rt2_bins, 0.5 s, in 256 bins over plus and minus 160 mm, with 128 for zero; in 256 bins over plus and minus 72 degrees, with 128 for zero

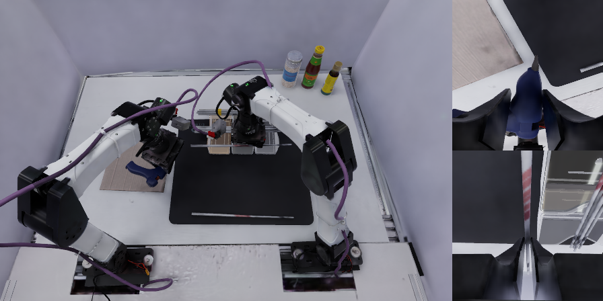R 325 -127 117, -1 0 -100, 100 -4 -1, 6. L 253 167 129, 11 -9 -99, -48 -88 2, 36. Camera -98 -26 857, 48 0 -88, -4 -100 -2

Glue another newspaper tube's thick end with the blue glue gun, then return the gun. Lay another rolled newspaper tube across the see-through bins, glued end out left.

0 164 127 129 130 125 128 245 150 192 84 122 118 72 255
